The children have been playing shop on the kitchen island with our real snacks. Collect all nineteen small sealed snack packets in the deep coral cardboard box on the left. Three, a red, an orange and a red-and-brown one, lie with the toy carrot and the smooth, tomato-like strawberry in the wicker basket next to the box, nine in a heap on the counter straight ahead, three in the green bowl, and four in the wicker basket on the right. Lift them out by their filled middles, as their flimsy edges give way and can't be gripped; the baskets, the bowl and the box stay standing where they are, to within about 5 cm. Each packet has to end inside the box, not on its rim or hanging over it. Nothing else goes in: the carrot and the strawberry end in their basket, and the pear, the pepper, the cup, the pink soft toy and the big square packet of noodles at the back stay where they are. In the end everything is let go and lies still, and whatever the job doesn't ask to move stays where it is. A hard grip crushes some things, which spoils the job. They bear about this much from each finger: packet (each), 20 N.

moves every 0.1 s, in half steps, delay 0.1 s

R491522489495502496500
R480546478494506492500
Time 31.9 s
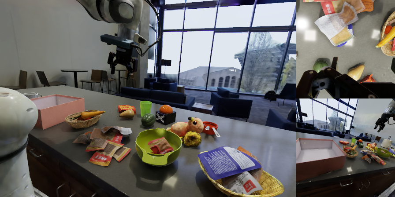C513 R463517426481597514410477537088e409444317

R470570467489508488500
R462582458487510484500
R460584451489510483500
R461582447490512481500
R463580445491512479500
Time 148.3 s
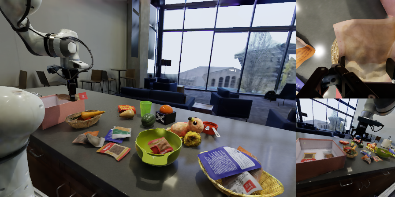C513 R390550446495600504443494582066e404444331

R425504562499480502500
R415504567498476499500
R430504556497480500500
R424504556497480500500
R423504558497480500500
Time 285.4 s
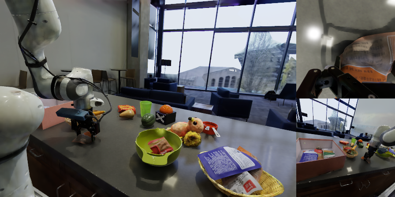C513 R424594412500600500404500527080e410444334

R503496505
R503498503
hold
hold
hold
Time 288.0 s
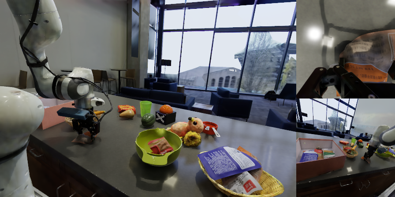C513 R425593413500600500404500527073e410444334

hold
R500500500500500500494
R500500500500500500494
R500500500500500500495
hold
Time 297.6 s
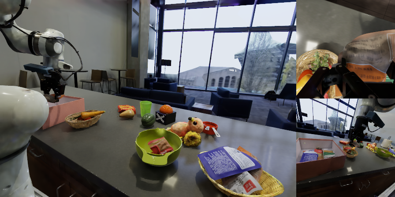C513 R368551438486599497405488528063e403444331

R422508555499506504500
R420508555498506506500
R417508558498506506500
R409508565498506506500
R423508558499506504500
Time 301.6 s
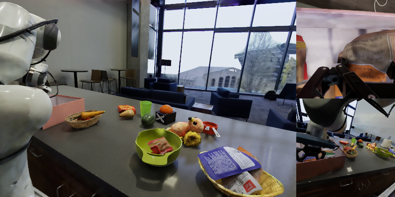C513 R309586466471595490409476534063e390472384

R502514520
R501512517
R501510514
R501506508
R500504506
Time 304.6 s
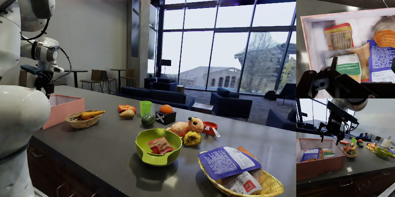C513 R341554462478597495412482544088e400452361

R588492435497502503500
R573492441
R574492440499502502500
R577492436
R584494434499502502500
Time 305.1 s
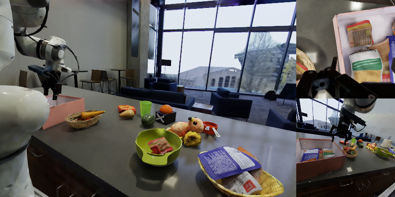C513 R356554457480598495413485548088e403448352

R570492438
R573492438497502503500
R574492437497502503500
R581494435497504503500
R566494440
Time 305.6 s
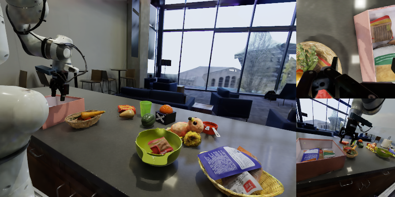C513 R371554451482598495415487551088e405446344

R567492439498502506500
R570492438499502504500
R578492435499502504500
R564494442
R566494440499500504500
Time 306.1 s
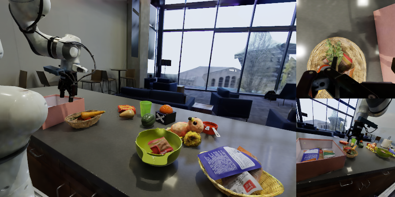C513 R386554446483598496417488555088e406444337

R567494442499502504500
R575494438497502503500
R563496443
R566496443499500502500
R572496443500500500500
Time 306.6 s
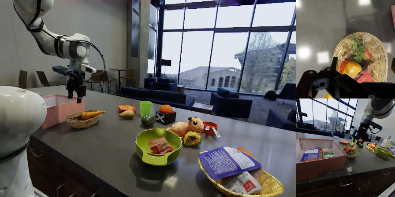C513 R400553440483598496420489559088e407444331

R581496440500500500500
R568496444
R570496444498500499500
R572496443
R580498442498500499500
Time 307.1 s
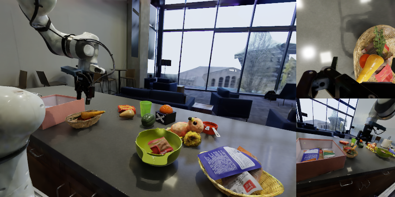C513 R414553435484599496422490562088e408444327

R565498447
R568498447498500499500
R569496446500500497500
R579496443
R562496448500498500500
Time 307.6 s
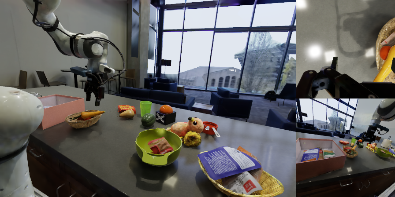C513 R430553430486599497425492565088e409444324

R565496447500500500500
R568498447
R576498444498500499500
R561498449
R561498449500500500500
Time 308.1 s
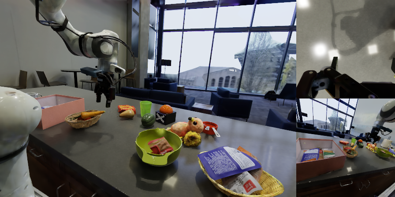C513 R445552424487599497428493569088e409444322

R562496451500500500500
R572496448498500499500
R559496455
R562496458500498500500
R566494459500498500500
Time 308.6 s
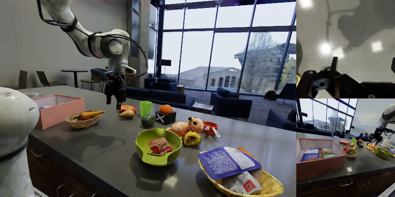C513 R458553417489599497430494572088e410444322

R577494458500500500500
R565494466
R567496467500498500500
R571498468498498499500
R579498467498498499500
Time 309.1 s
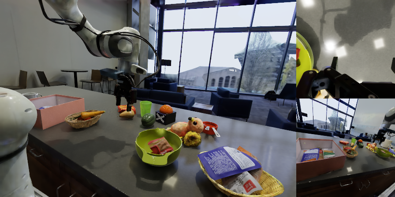C513 R472552411491600498433495574088e412444322

R569498474
R572498474499498502500
R576500472500500500500
R584500469498500499500
R569500474
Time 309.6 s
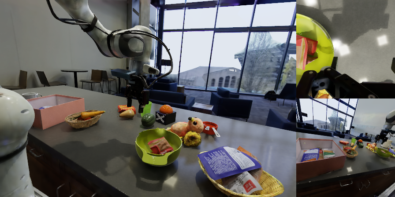C513 R487551405492600498436496577088e415444324

R573500475500498500500
R576500475500498500500
R586500473500500500500
R572500477
R575500476500498500500
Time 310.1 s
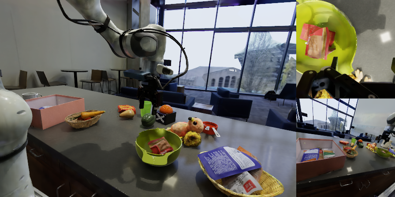C513 R501551400494600499440497580088e419444328

R576500478500498500500
R584500474500500500500
R569500480
R572502479500498500500
R576502481502500501500
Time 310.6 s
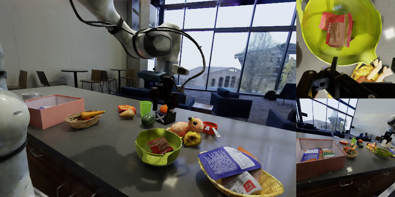C513 R516551394496600498442499582088e424445333

R583500478
R569500483503500503500
R570502485
R571502487505500504500
R580502486505502504500
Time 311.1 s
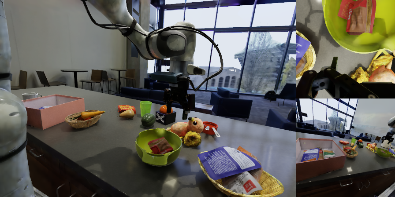C513 R530551388499600497445502584088e430447338

R564502489506500505500
R568502487506500505500
R571502487506500505500
R581500484506502505500
R566500490506500505500
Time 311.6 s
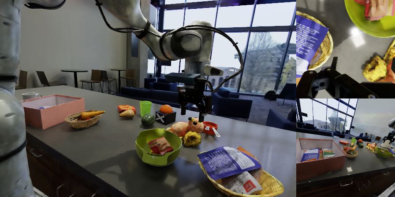C513 R545550383501600497449503586088e437450343

R570502488506500505500
R573502488506500505500
R578502487506500505500
R569504490506500505500
R563504493506498505500
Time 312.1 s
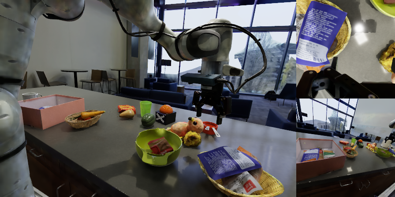C513 R559550378502600497453503588088e445455348

R554504498506496505500
R547504500506496505500
R538502501506496505500
R531502503508496506500
R525502505508494506500
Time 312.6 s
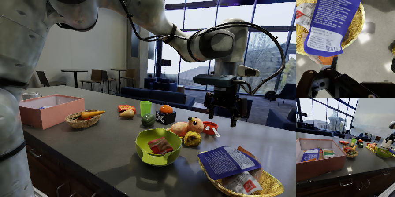C513 R568550375502600496455504589088e451460350

R519502505508494506500
R516502506508494506500
R516504506508494506500
R516504506509494505500
R511504509509494505500
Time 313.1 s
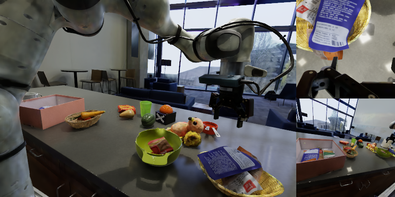C513 R572550373502600496455505589088e454462351

R505504509509494505500
R500502513508494506500
R497502513508494506500
R495502512509494508500
R495504512510494506500
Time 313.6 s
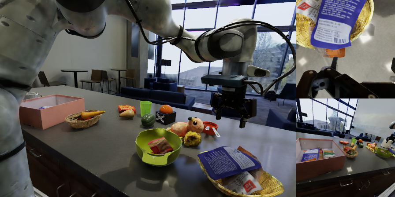C513 R573550374502600497454504589088e456463351

R496504507507496504500
R498502506505496504500
R498500506
R498500506
R499500504
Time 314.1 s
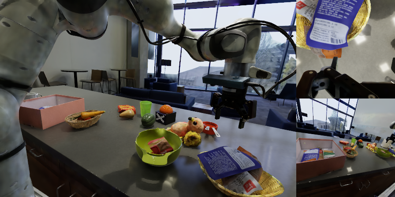C513 R573550375499600500452500588088e457464351

hold
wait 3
R491506477501508496500
R479514456504514493500
R467524433506522490500
R455528420507526488500
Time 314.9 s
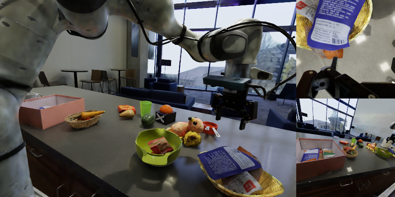C513 R573552371501600500455500589088e456463350

R445526422509526486500
R447516445508520491500
R448518459506516492500
R453520469506512492500
R461522472505512494500
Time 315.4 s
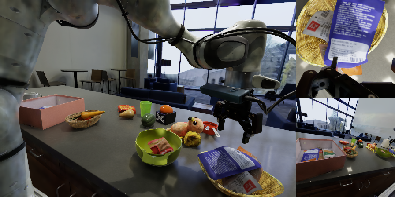C513 R569557360506600503464499593088e451458345

R464522475505510494500
R468518479505510494500
R471514481505508494500
R473510483504508495500
R474508484504506495500
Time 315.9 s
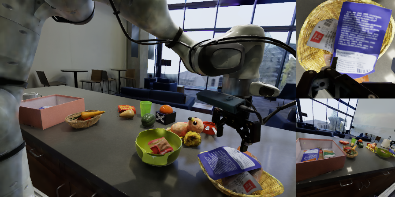C513 R566561355507600504468499595088e449456344

R476508485502506494500
R478508486502506494500
R478504489504506495500
R480502493504506495500
R483498496504504495500
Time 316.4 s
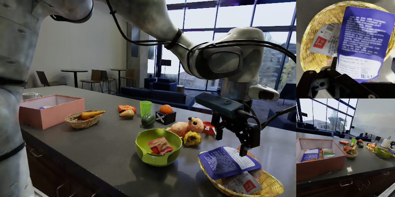C513 R565562353507600504469498595088e448455343

R484498497504504495500
R484498497504504495500
R484498497504504495500
R484498497
R484498500
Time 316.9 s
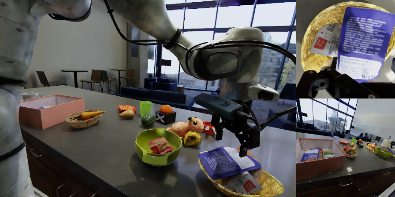C513 R564562353509599505470498595088e447455342

R490500502
R495500503
R500502503
R503502503
R506502500
